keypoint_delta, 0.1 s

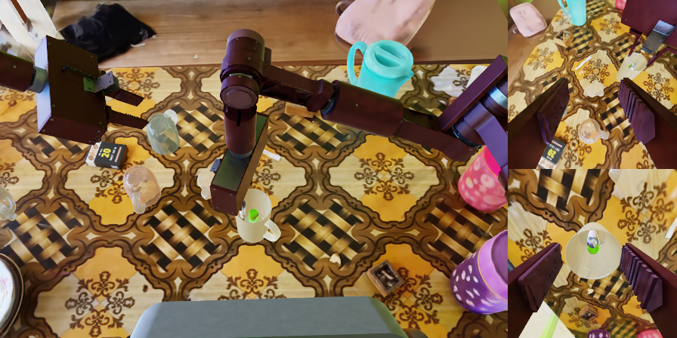R -23 716 349, -2 100 -1, 33 1 94, 51. L -205 575 438, 67 71 20, 28 0 -96, 44. Camera 898, 0 87 49, 100 0 0

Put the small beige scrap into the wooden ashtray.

R509500502502500507499499498 L500500500501500495499500504
